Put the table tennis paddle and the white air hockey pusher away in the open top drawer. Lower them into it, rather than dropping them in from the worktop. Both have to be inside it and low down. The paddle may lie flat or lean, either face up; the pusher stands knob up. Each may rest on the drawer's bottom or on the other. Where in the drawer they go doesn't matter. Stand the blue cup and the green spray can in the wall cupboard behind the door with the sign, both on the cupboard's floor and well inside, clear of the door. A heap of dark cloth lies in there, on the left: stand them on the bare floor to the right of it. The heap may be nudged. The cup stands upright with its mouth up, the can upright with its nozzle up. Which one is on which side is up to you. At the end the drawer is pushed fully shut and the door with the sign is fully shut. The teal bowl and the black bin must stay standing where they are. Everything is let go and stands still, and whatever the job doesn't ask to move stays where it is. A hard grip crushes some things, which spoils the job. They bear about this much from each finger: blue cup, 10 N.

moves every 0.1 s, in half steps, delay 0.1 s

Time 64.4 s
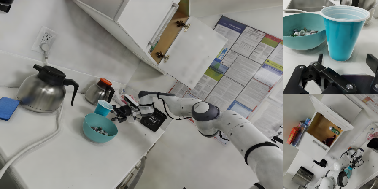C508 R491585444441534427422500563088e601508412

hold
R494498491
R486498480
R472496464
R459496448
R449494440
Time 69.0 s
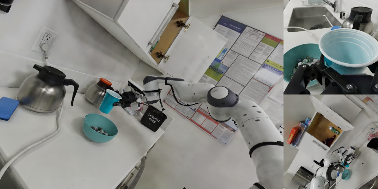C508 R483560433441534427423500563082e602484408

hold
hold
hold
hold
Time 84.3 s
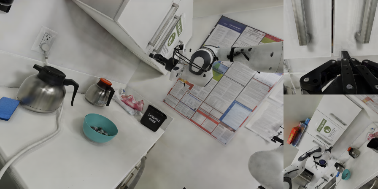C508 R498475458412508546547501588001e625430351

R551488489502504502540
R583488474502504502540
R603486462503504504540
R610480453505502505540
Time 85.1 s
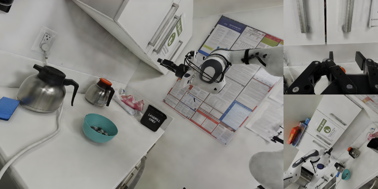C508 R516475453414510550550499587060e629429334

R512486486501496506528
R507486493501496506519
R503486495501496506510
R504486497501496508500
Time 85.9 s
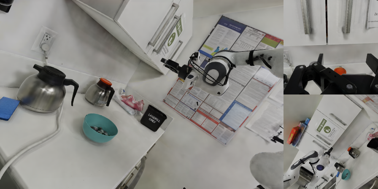C508 R518474451413507548548500588088e630429330

hold
hold
hold
hold
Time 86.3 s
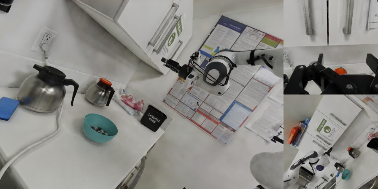C508 R518473451413507548548500588088e630429330

hold
hold
hold
hold
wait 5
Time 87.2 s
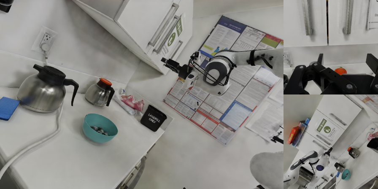C508 R518473451413507548549501587088e630429330

hold
hold
hold
hold
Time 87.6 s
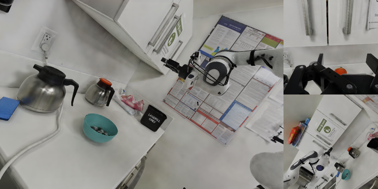C508 R518473451413507548549501587088e630429330

hold
hold
hold
hold
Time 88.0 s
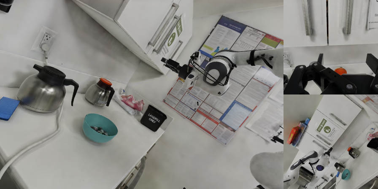C508 R518473451413507548549501587088e630429330

done
